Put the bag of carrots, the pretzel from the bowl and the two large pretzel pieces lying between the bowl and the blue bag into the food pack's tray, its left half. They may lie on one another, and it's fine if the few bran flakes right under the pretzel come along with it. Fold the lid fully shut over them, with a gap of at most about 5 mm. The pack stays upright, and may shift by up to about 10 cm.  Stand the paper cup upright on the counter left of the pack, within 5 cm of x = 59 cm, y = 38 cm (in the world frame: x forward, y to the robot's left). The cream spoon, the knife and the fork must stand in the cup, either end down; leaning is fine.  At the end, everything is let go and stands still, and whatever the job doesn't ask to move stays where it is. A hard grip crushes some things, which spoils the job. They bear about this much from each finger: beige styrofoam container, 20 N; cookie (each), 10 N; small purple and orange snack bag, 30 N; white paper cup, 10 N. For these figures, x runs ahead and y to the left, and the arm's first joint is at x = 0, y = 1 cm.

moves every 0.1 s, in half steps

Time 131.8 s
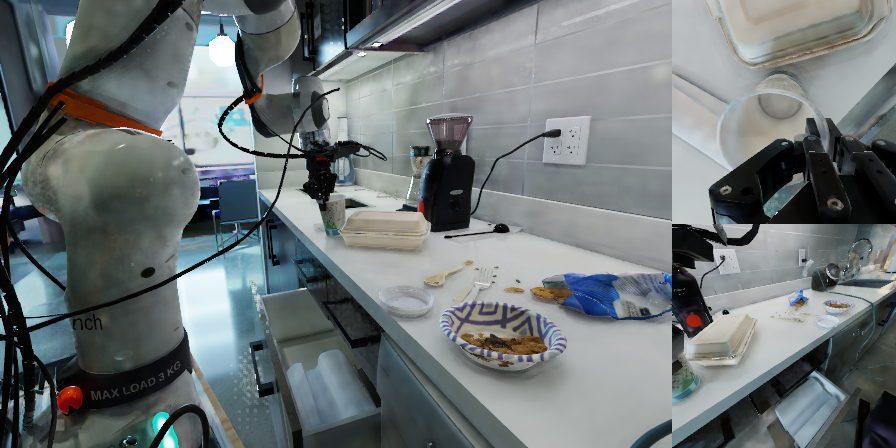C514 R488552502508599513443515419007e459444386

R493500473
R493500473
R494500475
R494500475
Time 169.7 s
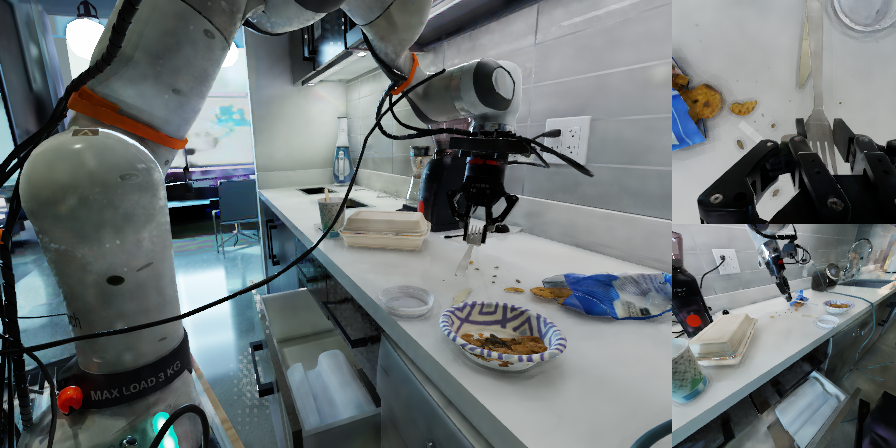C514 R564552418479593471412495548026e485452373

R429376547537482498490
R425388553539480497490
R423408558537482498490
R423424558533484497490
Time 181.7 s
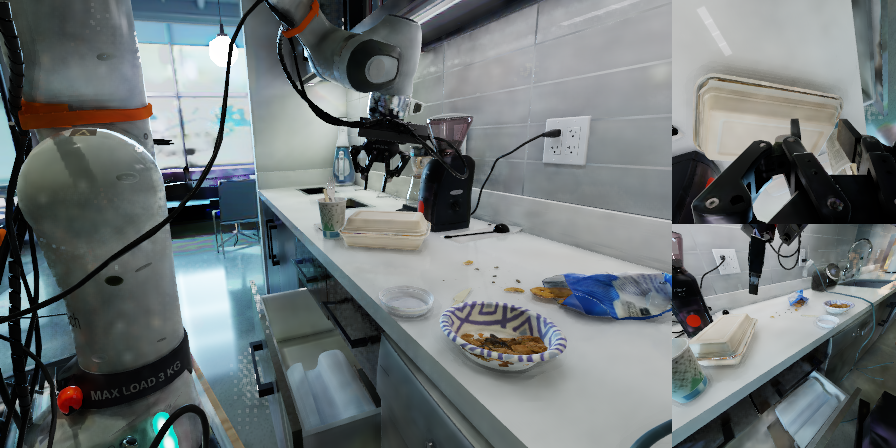C514 R520533459488594532401486505035e450432359

R530512409468518507500
R535512406468518507500
R532510415470518506500
R536510414470518506500
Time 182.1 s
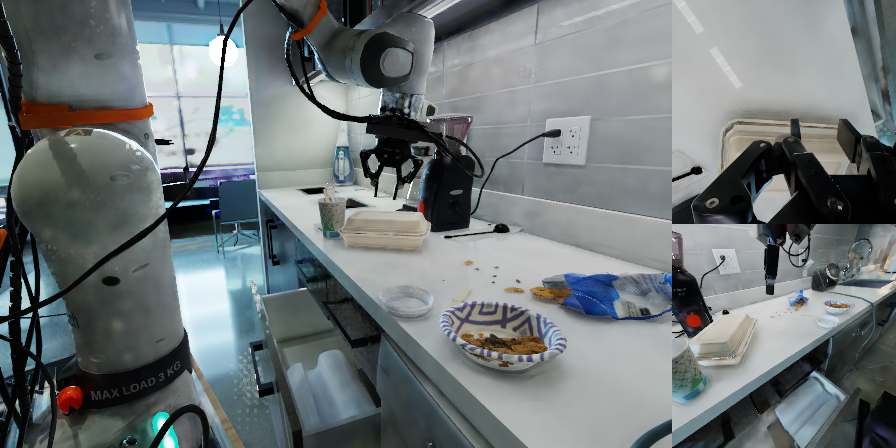C514 R525536447487597521402484513035e450432358

R539512411468518507500
R536510420470516506500
R542512418468518507500
R546516417467520507500
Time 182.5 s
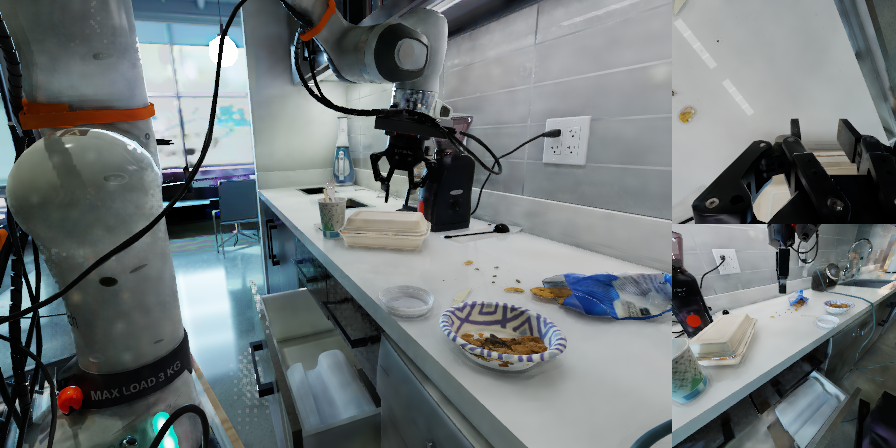C514 R530538436487599511404485522035e452432357

R542516424468518507500
R545518421468518507500
R548520418467520507500
R544516426470518506500
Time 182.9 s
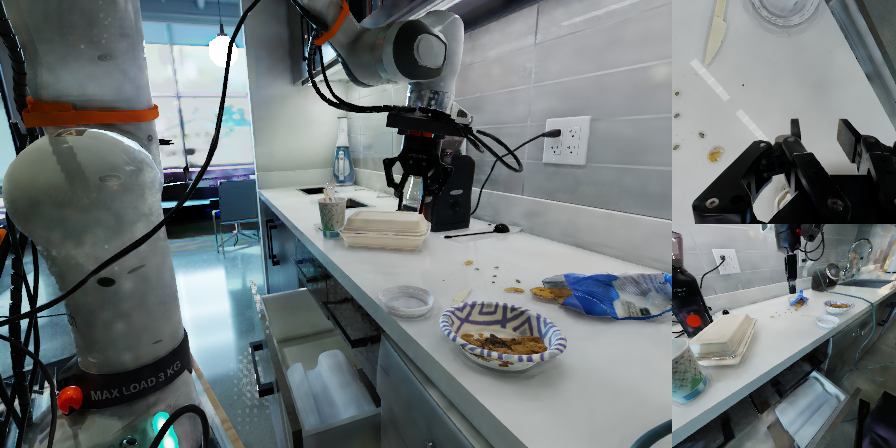C514 R535540425485599499406486531035e456433358

R547518421468518507500
R548518416467520507500
R544516424468518507500
R547518421468518505500
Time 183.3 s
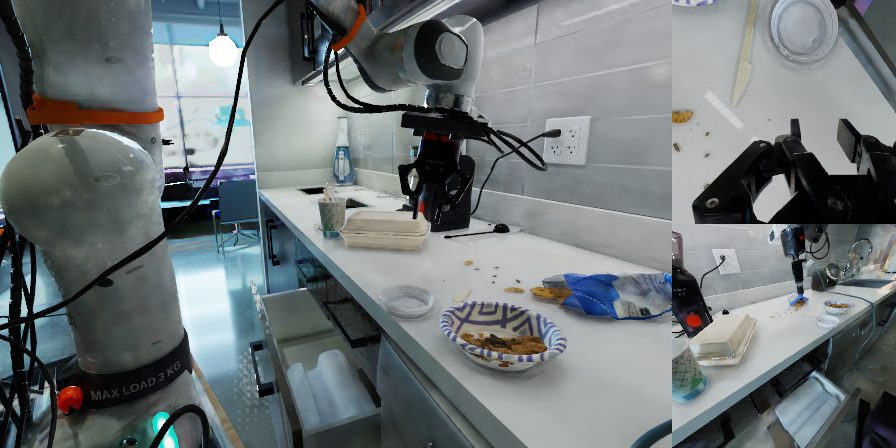C514 R540543414482598489409487539035e461434358

R548522418466520505500
R544520426468518505500
R543534428464520506500
R541544433464522506500
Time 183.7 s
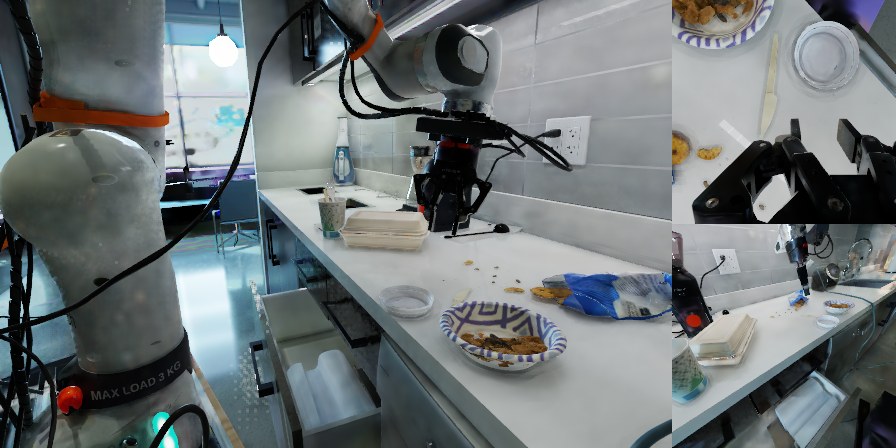C514 R545547404478595479412490547035e466437360

R537548441464520506500
R531552454468518505500
R526548466470516504500
R523542473473514503500
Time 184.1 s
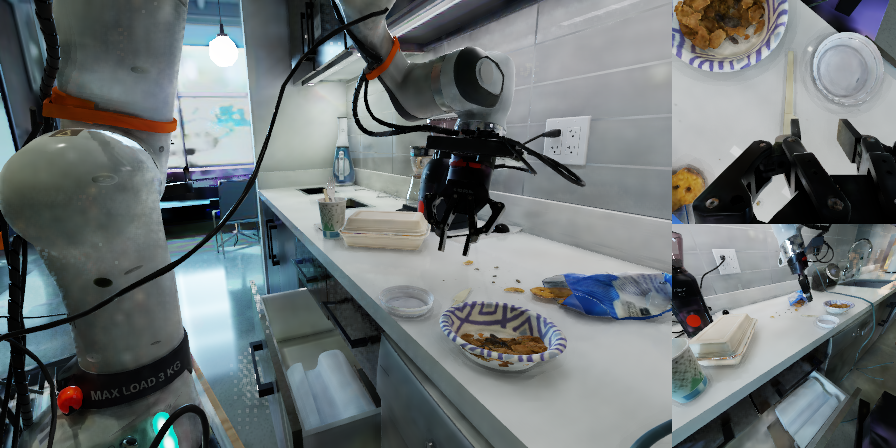C514 R548555398474592470416493554035e474441362

R519532476475512502500
R516522480479510501500
R515516482481508500500
R513514483480508498500
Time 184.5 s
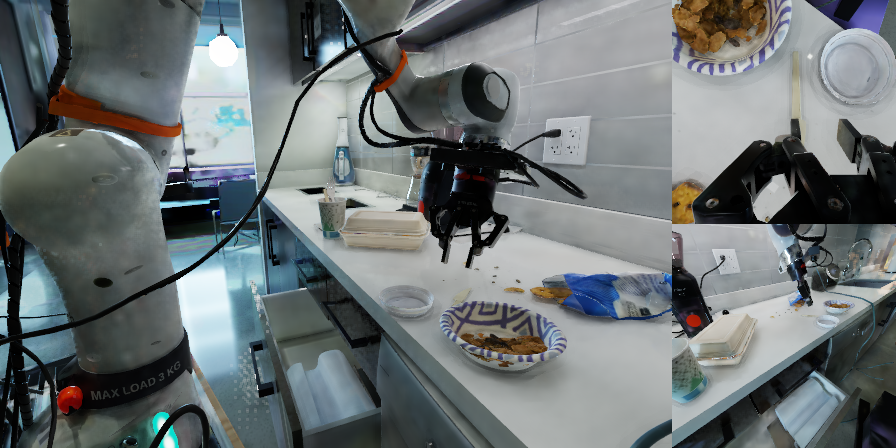C514 R549559397471590467418494557035e478443364

R511514483480506498500
R511514483480506498500
R511514483481506500500
R512510485483506499500
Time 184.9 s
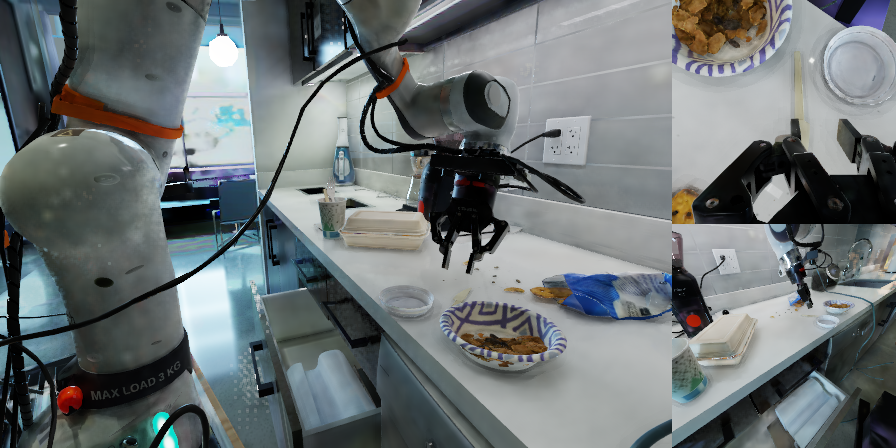C514 R549562397470589465419496558035e480445365

R512504485485506499500
R512500485485504499500
R510496486487504498500
R510496486487504498500
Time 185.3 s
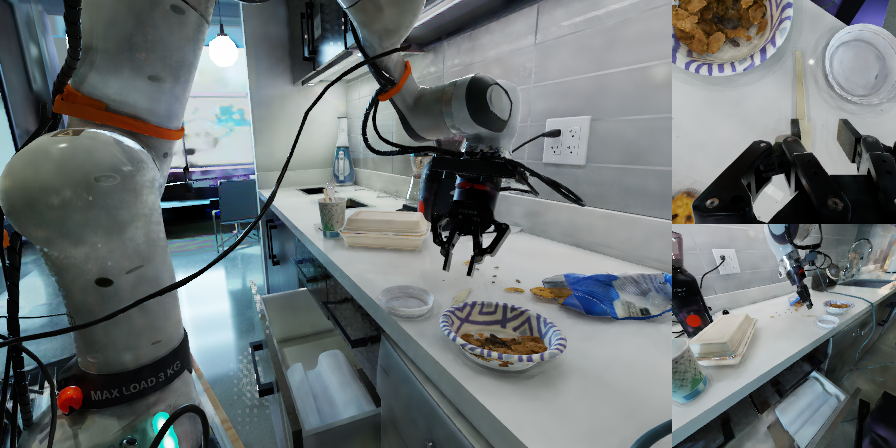C514 R550562396470588464419496559035e481446365

R508496487487504498500
R507498489489502498500
R506500494493500498500
R503500497
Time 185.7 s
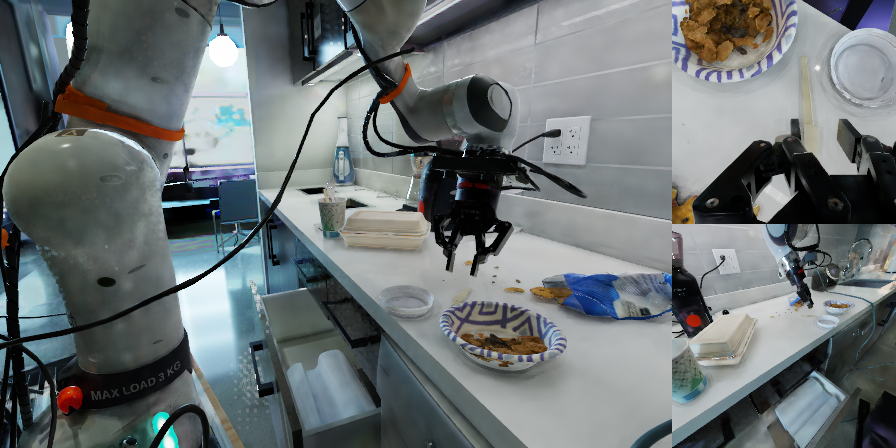C514 R550562395470587460420500560035e481446366

hold
hold
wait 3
R496516501
R496532501
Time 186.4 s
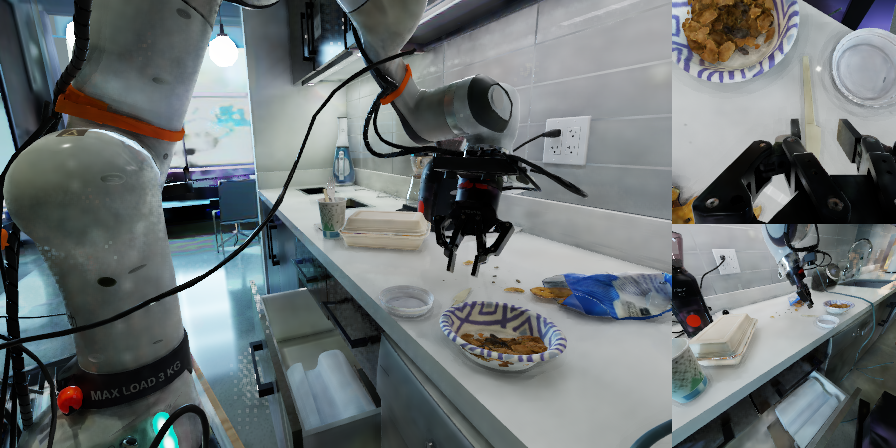C514 R551562395470587460420500560035e482447367

R496532501
R496540501
R499542503
R501540504
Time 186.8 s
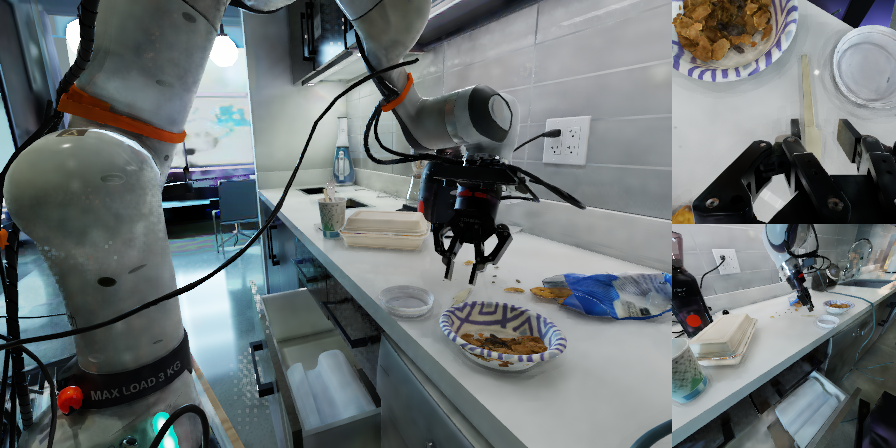C514 R550566394469586459420499560035e483448367

R502534506
R501532504
R501530504
R501528504
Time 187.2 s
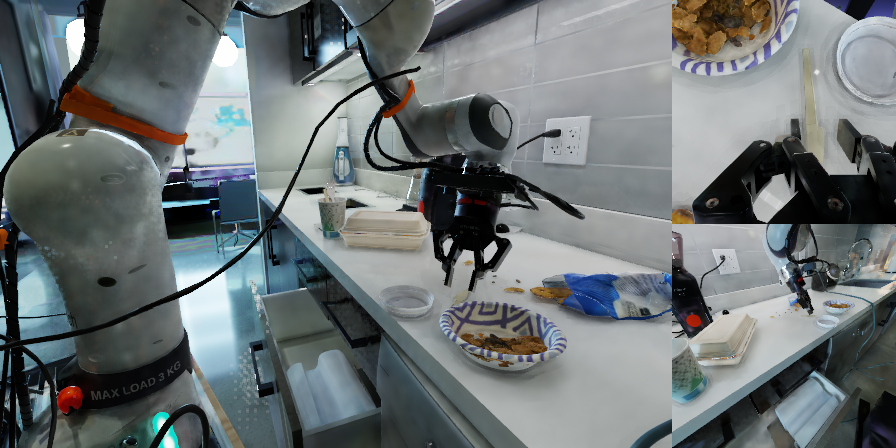C514 R550569395469585459420499560035e485450368

R501528504
R501530504
R501526502
R501522502
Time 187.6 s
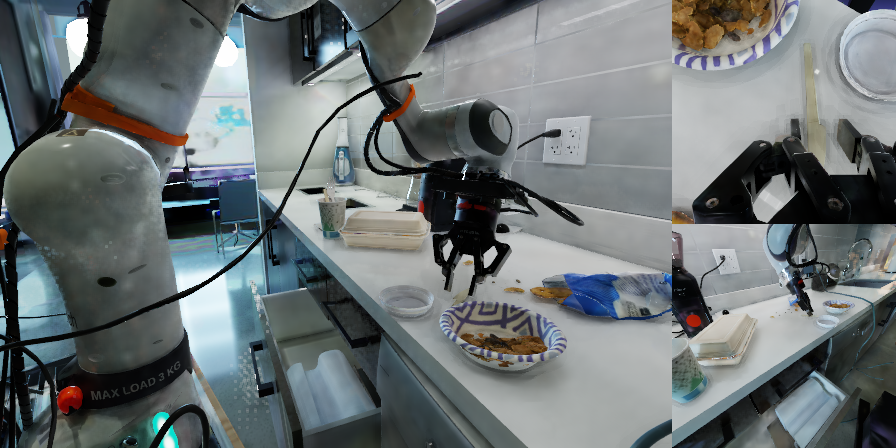C514 R550571395469585459420499560035e485450368

R501516502
R501514502
R501512502502498495500
R498510501
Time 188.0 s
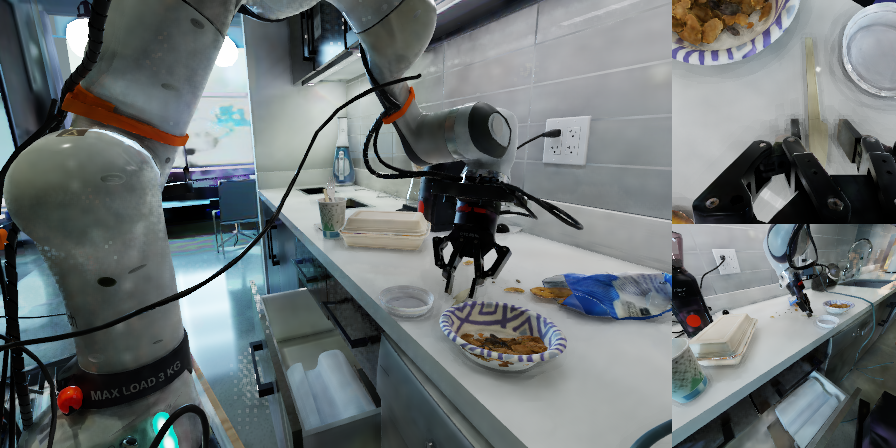C514 R550573395470586459420500559035e486451368

R497504499
hold
hold
hold
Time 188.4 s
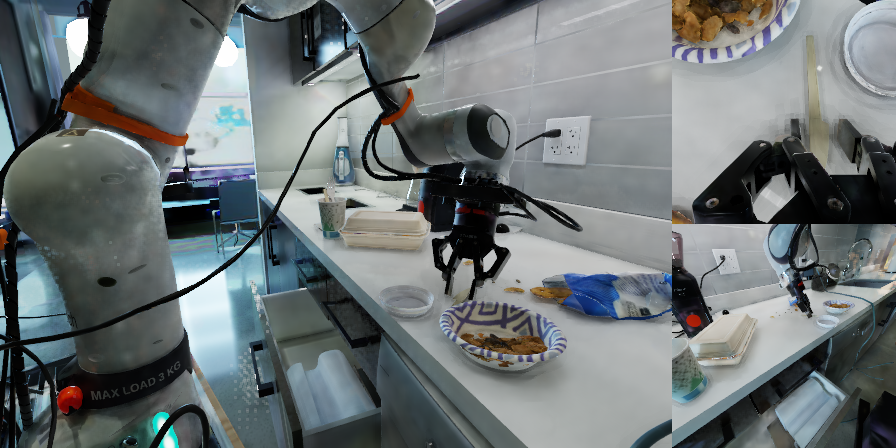C514 R550573395471586459419500559035e485450368

hold
hold
hold
hold
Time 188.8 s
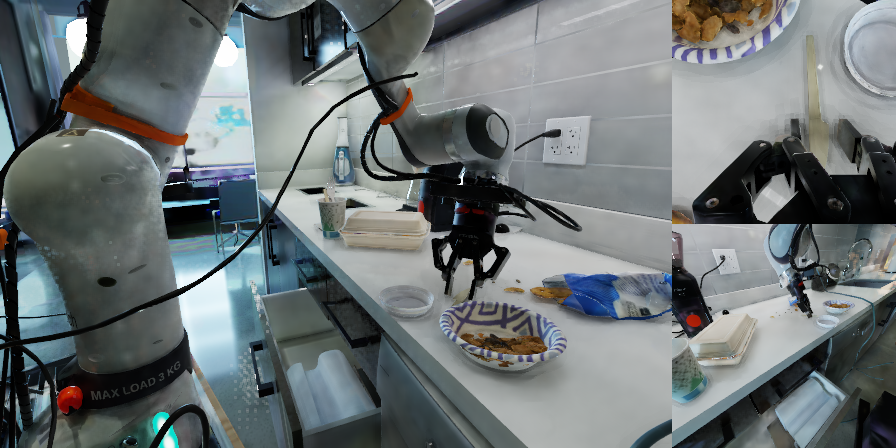C514 R550573395471587459419501559035e485450368

hold
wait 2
R498500501501500502464
R498500501501500502464
R500500500501500502467
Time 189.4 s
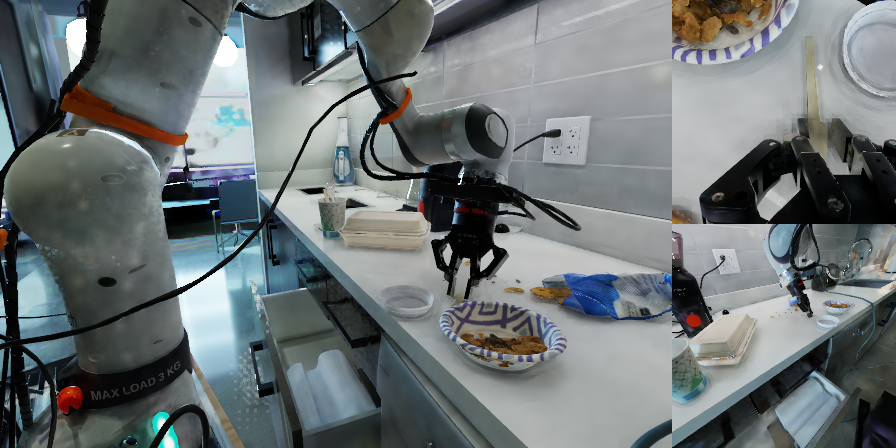C514 R550573395471587459419501559020e485450368

R500500500501500502477
R499502498501500502483
R499502498501500502483
R499502498501500502483
hold
hold
hold
hold
R500500500
hold
hold
R500502500
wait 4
R498478501
R499454503
R491420516510494499490
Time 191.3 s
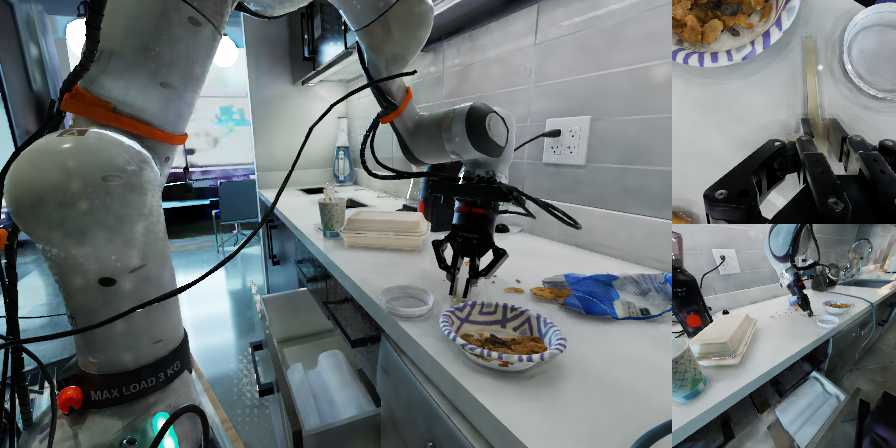C514 R550572395471587459419501559016e484449368

R484388533520488497490
R474368547530484496490
R462360551533480497490
R453364554535478497490
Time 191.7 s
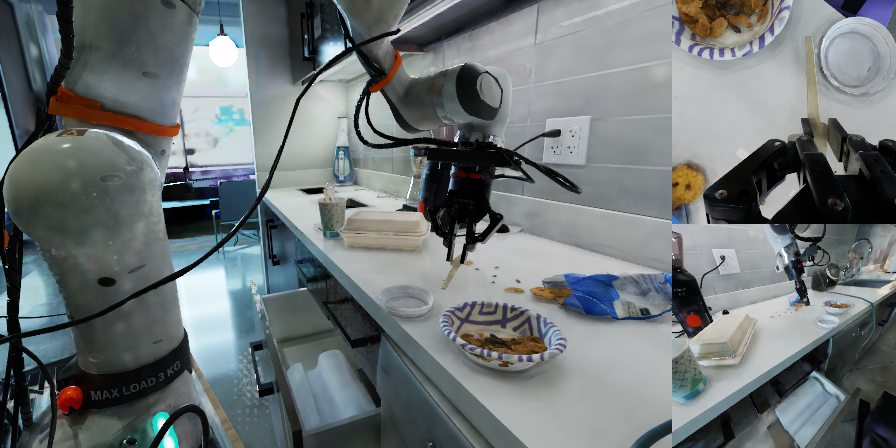C514 R549556402476592469415496553016e475442364

R450372557535478497490
R442388566537478496490
R441400575539478495490
R443422581536478494490
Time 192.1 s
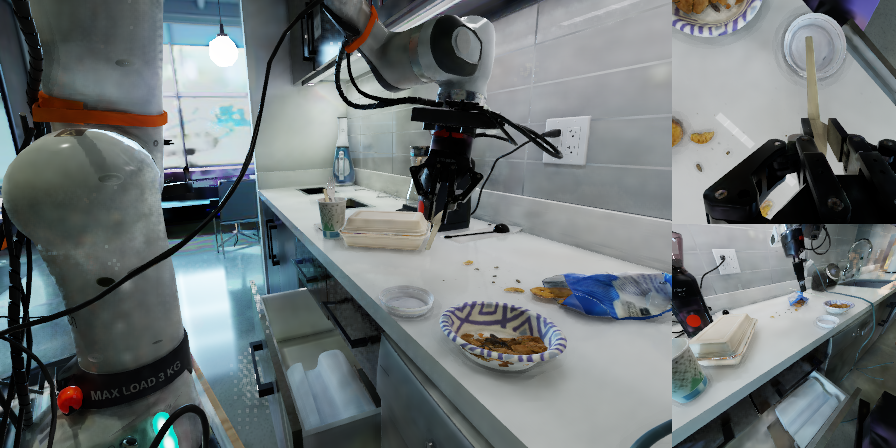C514 R543540412480597483410488543016e463435359

R448440583533478493490
R457458572529482492490
R456468576527484493490
R456474581527484493490
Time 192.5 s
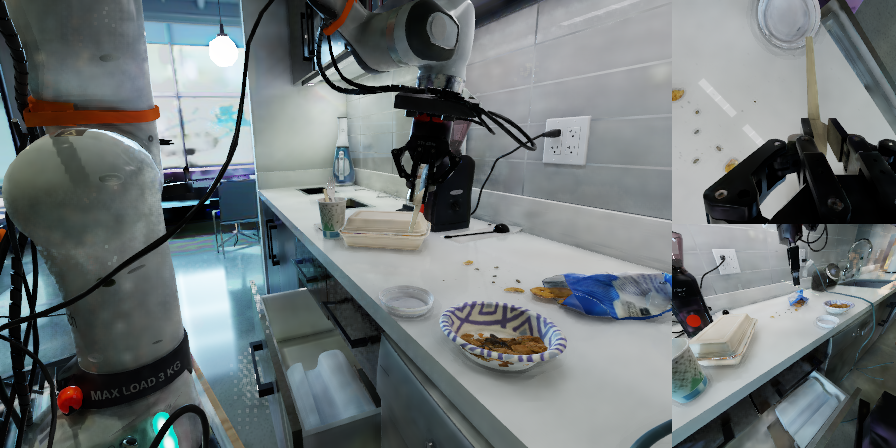C514 R536534422483598495407485533016e456433357

R459476577525484494490
R456476581525484494490
R453474586527484493490
R457474578525486492490
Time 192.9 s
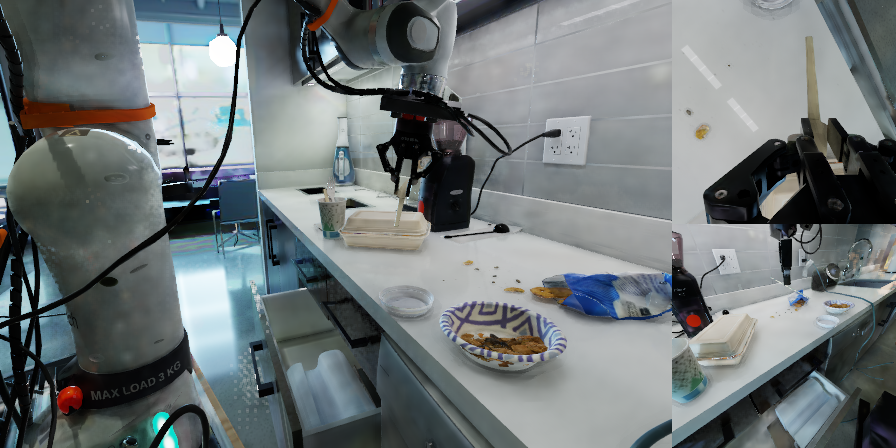C514 R530531433484599506405483525016e452432357

R456472581527486491490
R454470583527484491490
R458472576525486494490
R456472581525484494490
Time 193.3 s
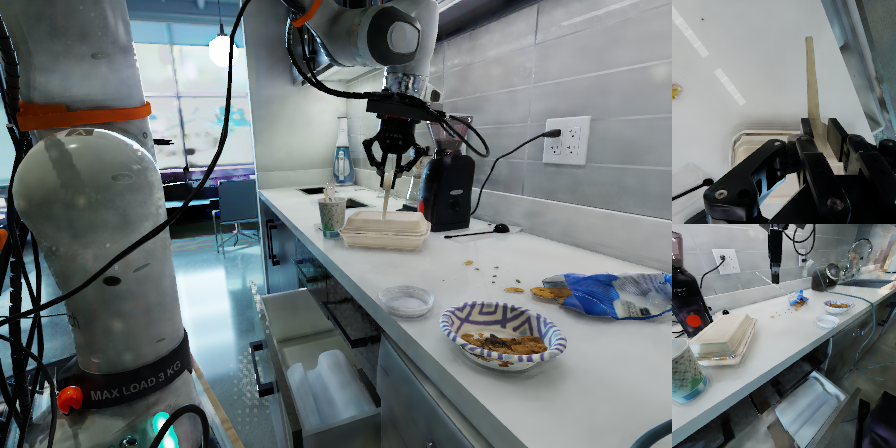C514 R524529444486598516403483517016e449431357

R454472583527484493490
R459474577525486492490
R456472581525486492490
R452470584527484493490
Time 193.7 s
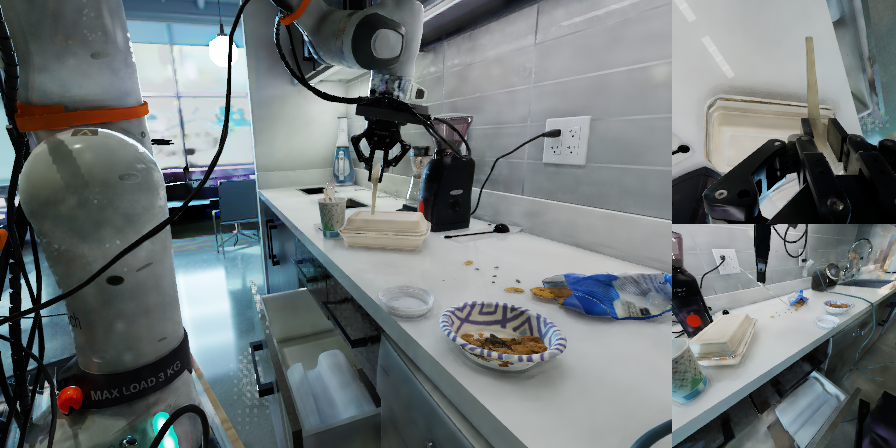C514 R519526455487596526402484509016e447431357

R457472578525486494490
R456472581525484494490
R454472583527484493490
R457472578525486492490
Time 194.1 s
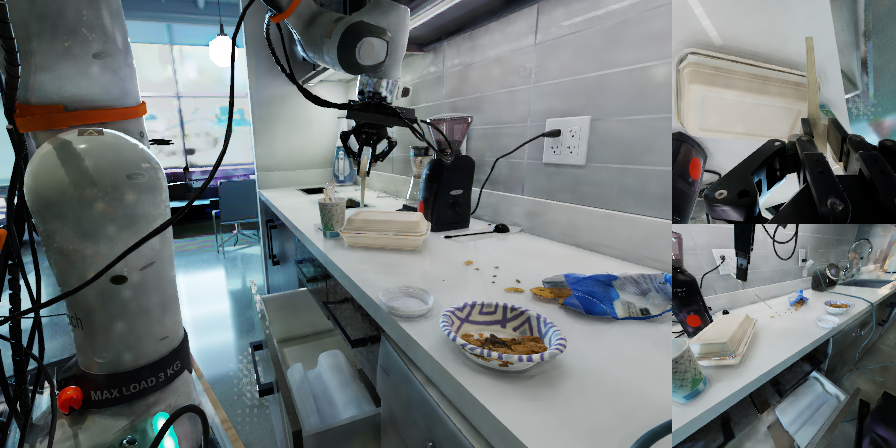C514 R513523466486592536401485501016e445431357

R456472583527486491490
R453472586527484493490
R458474580525486494490
R456474583525486494490
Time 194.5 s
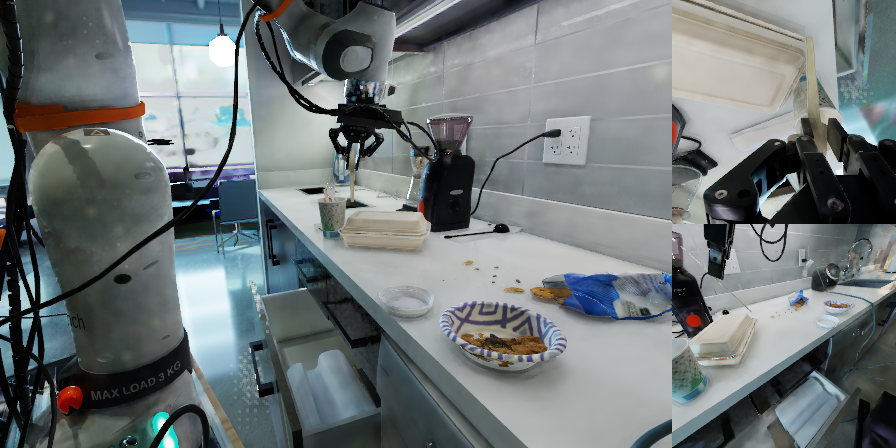C514 R506520477486588545401488493016e444431358

R456474589527484493490
R459478586525486494490
R459478590525484494490
R458478595526484495490
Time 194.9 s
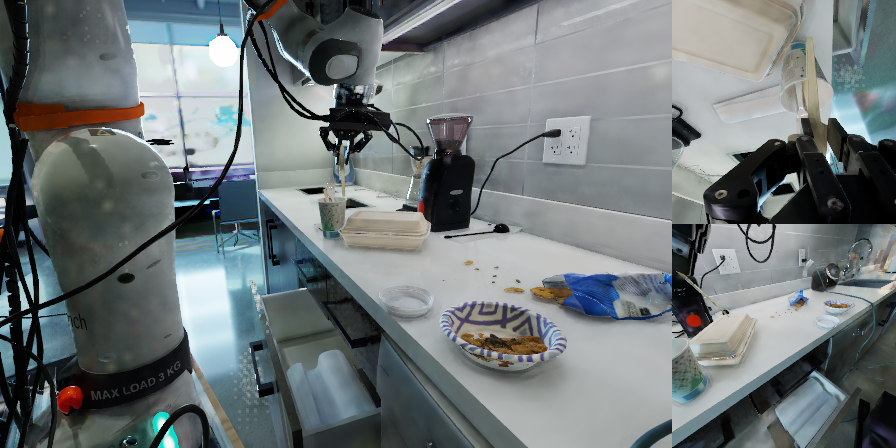C514 R500518487485583554401492485016e444431359

R461478591524486496490
R466480592524486496490
R470482586522488497490
R475484580522488497490
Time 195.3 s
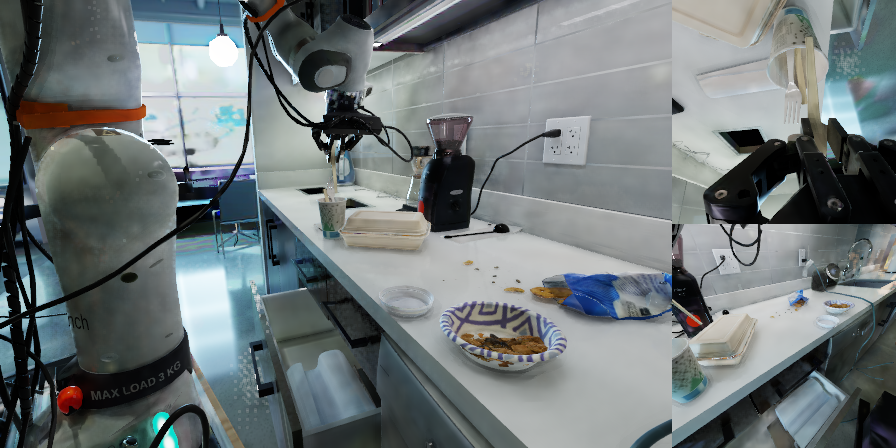C514 R495516496483578560402495479016e445432362

R478486573520490497490
R485486562516492497490
R487486555514492497490
R488486553512494498490
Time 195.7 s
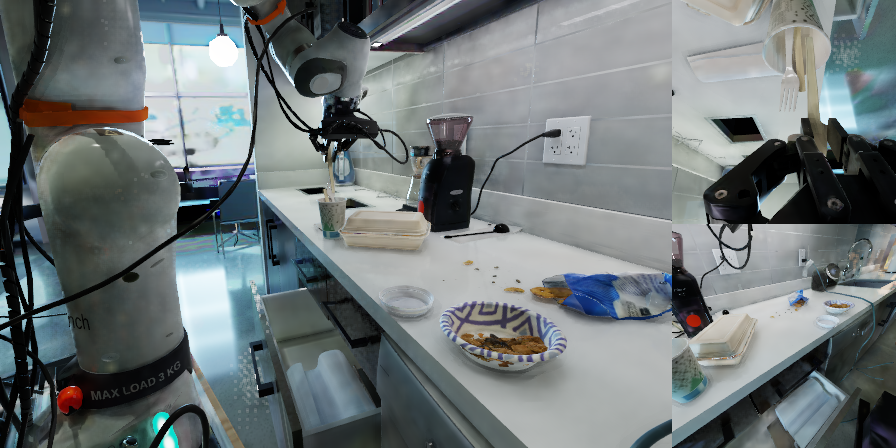C514 R492516501482575564403497476016e447432364

R488486551512494498490
R488486551512494498490
R487486549512494498490
R487486549513494500490
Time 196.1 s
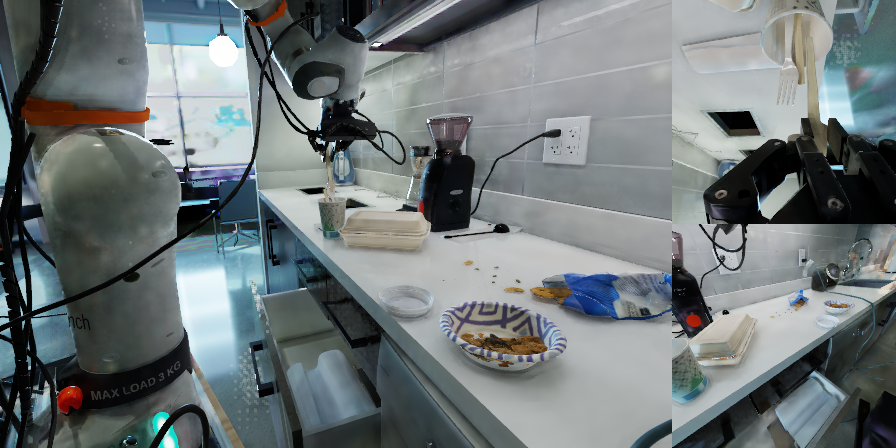C514 R491516504481574565404499474016e448433365

R490488544511496501490
R494488538508496499490
R495486535508498499490
R496486533508498499490
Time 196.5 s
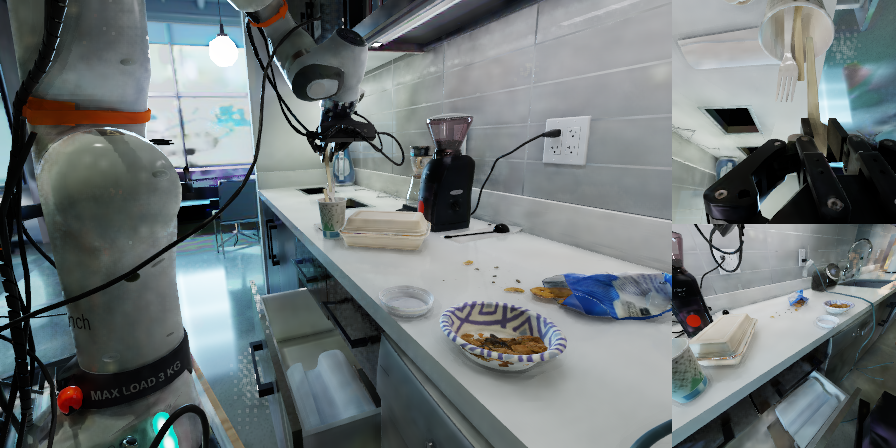C514 R490517505481573566404499473016e449433366

R496486531508498499490
R495486529506498500490
R496488527
R498492518
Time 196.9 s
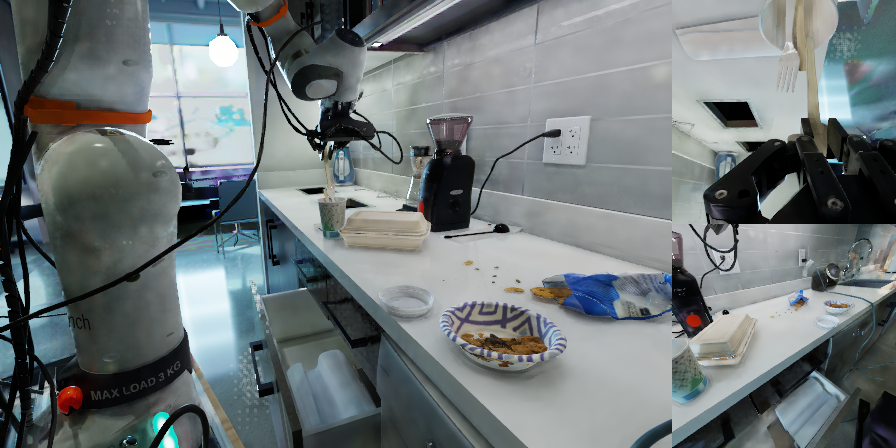C514 R490515508480571568404500472016e449433367

R501496510
hold
hold
hold
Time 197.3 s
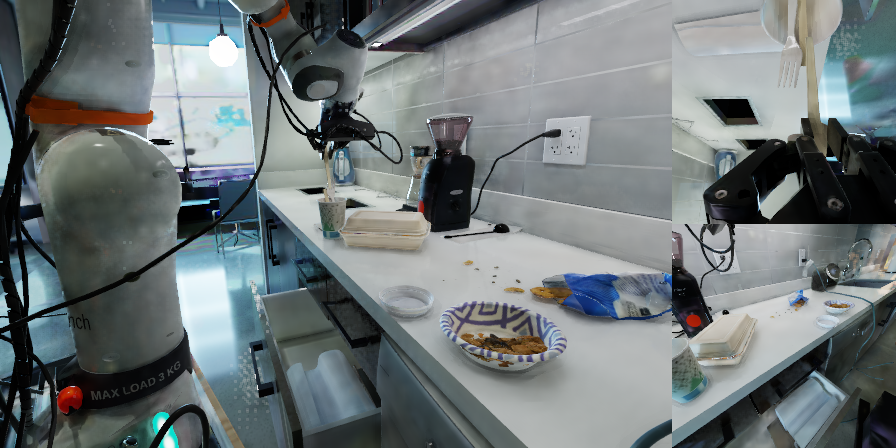C514 R490515509480571568404500472016e450434368

R499500496
R499500496
R499500496
R499500496
R499500496
R499500496
R499500496
R499500496
R499500496
R499500496
R499500496
R499500496
R499500496
R499500496
R499524496
R499546496
R501572496
R500588500
R500598506
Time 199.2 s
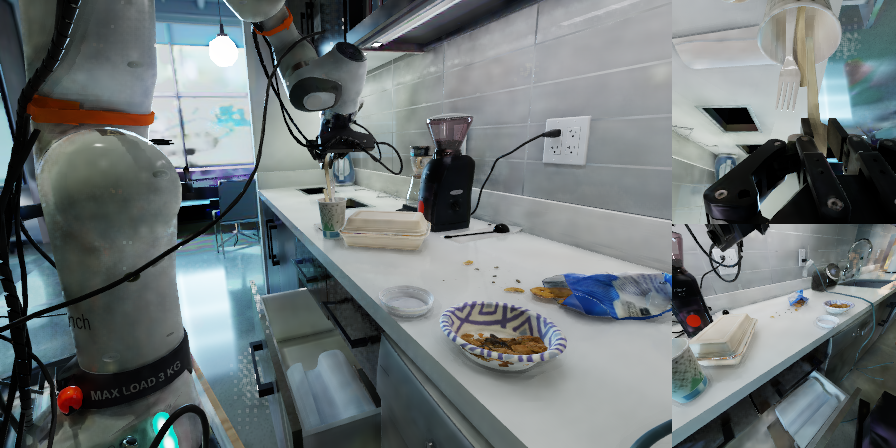C514 R490523507480571568404500473016e451435369

R501594510
R502574512
R503560514
R503548514
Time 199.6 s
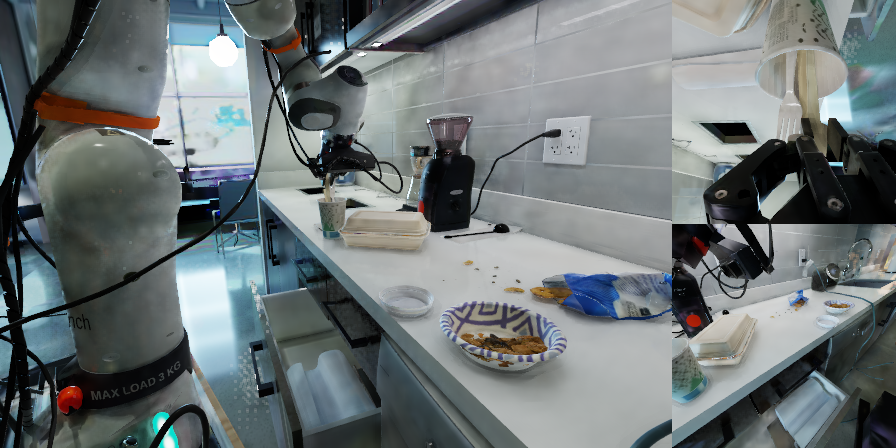C514 R490534507480571567404499472016e455437373

R500542513
R500538513
R500532513
R501528510
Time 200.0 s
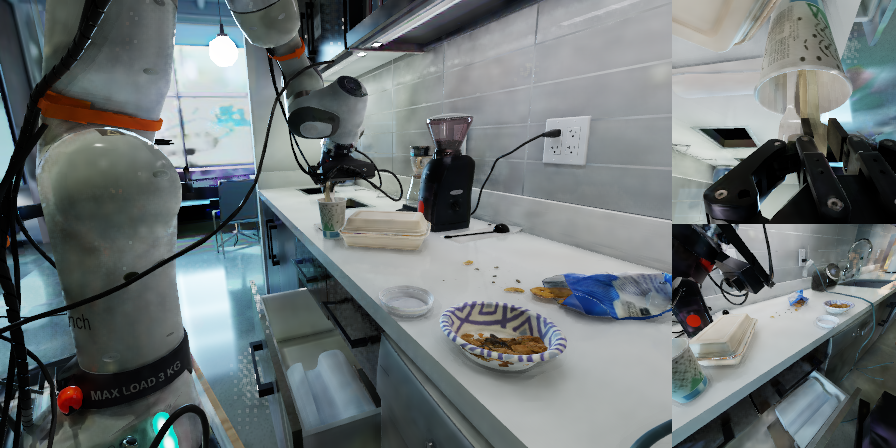C514 R490539507480571568404500472016e457438374

R501526510
R501526510
R501526510
R501526510
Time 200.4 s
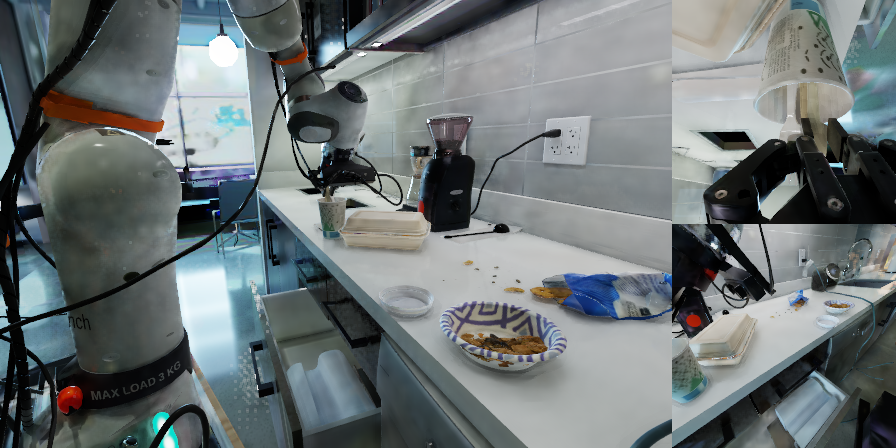C514 R490542507480571568404500472016e458439376

R501520510
R501514510
R501508510
R502506512
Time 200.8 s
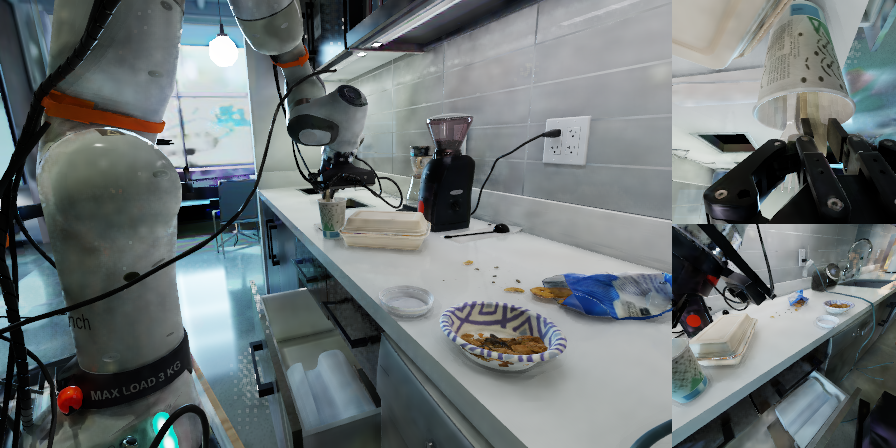C514 R490543507480571567404500472016e459439376

R502504512
R501502510
R503500509
R504498507
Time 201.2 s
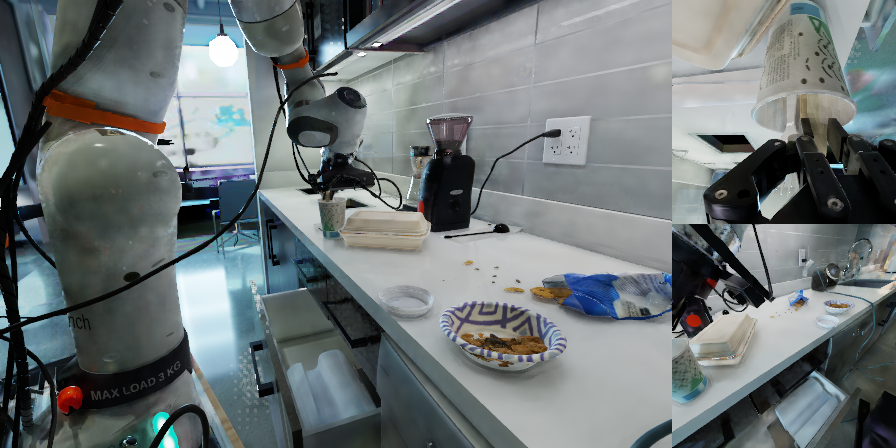C514 R489544508480571568404500472016e459440377

R504498505
R503498503
hold
hold
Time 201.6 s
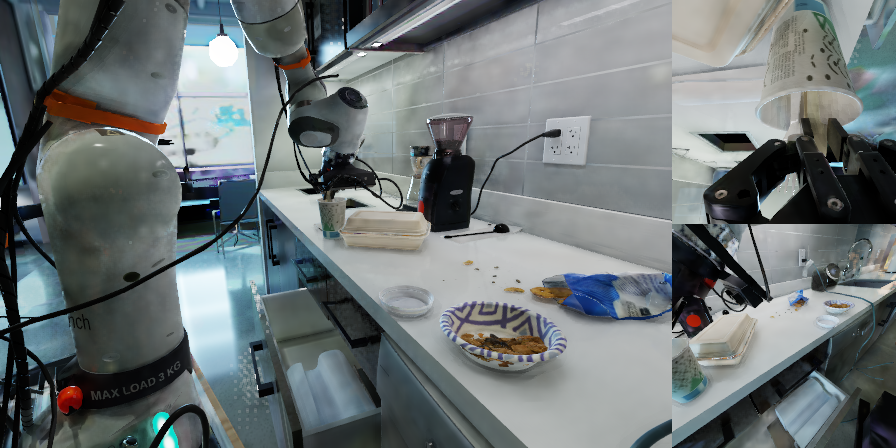C514 R490544509480571568404500472016e460440377

hold
hold
R499500498500500500514
R499500498500500500514
R499498498500500500514
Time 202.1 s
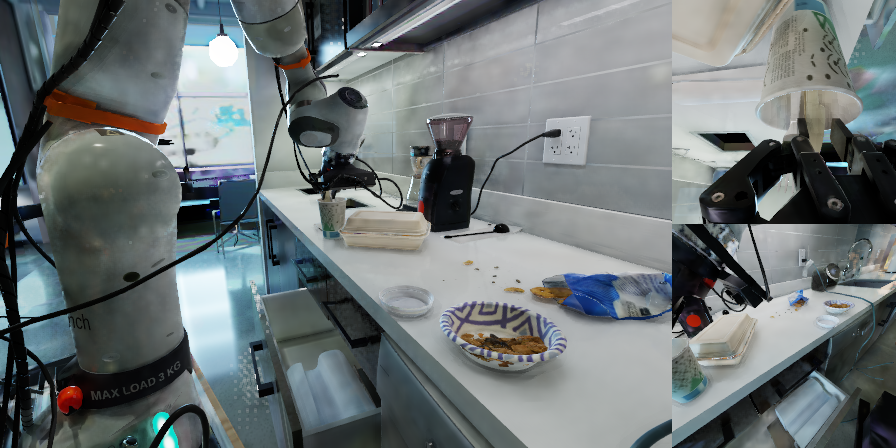C514 R490544509480571568404500472027e460440377

R499498498500500500507
R502478482
R507458466
R513430445
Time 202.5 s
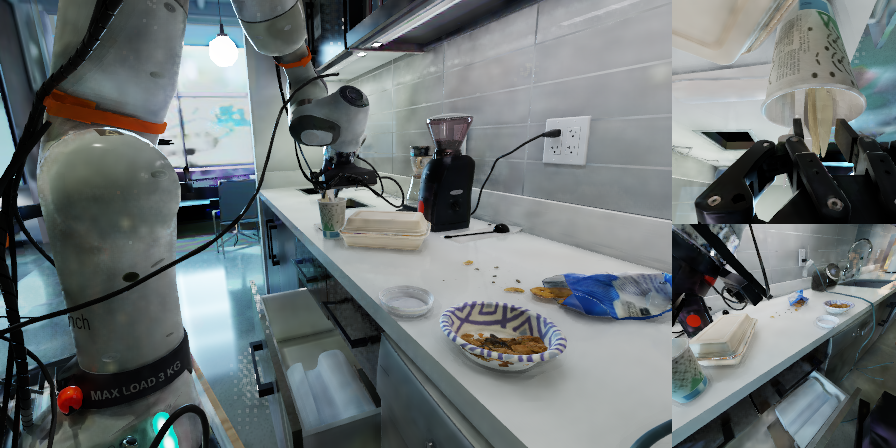C514 R492542509481570569404501473030e459439376

R511408427
R506396413496498501540
R501392404494498502540
R499396403492500503540
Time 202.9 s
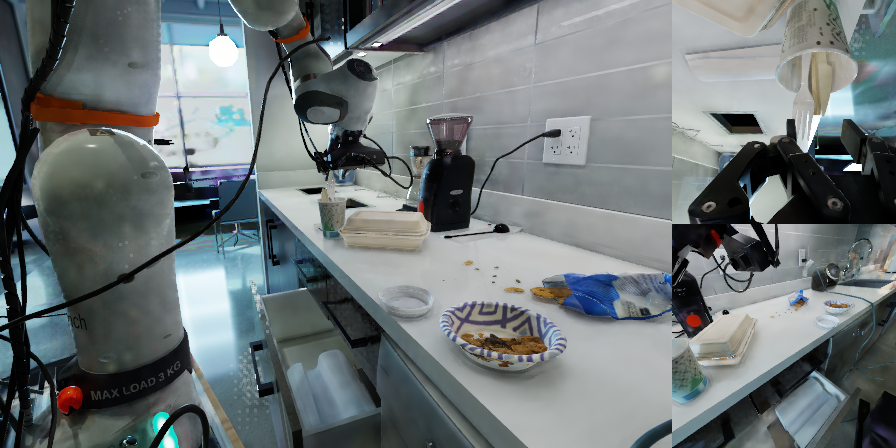C514 R496527502481568571404502472046e453435368

R496400402492500503540
R496414408491500503532
R494424415491500503524
R492454433491500503515
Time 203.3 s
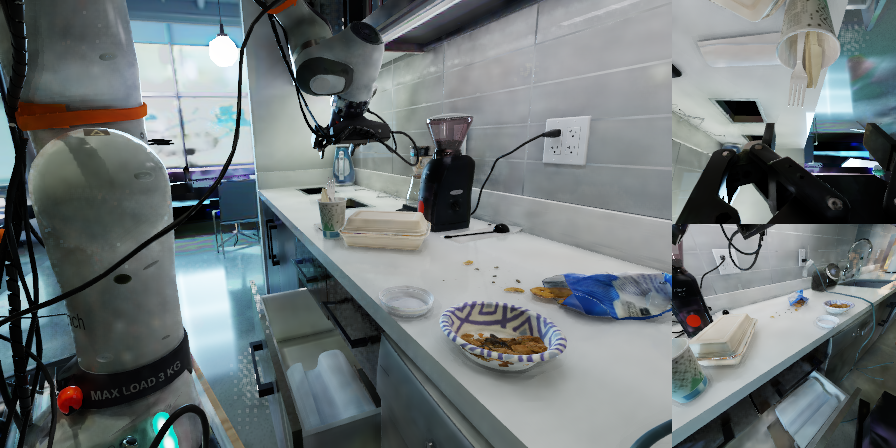C514 R497513494481568571404502472079e444431360

R489478449491500503506
R486498460489500504500
R486508467489500504500
R487508468491500503500
